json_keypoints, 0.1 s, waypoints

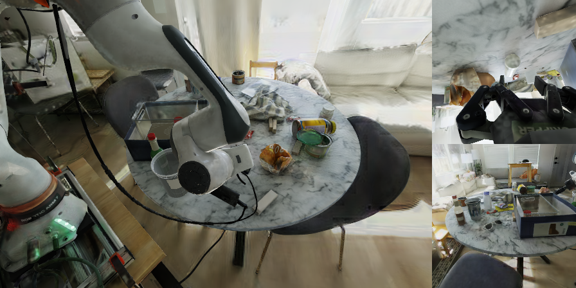R 513 -278 63, 74 26 -62, -20 96 18, 60. Camera 125 -572 576, 52 52 -68, 67 -74 -6
{"arm": {"points": [423.9, -309.3, 136.9, 520.9, -316.4, 56.0, 505.2, -239.0, 70.2]}}

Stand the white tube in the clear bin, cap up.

{"arm": {"points": [431.8, -311.9, 109.1, 529.9, -318.9, 29.7, 514.4, -242.2, 43.6]}}
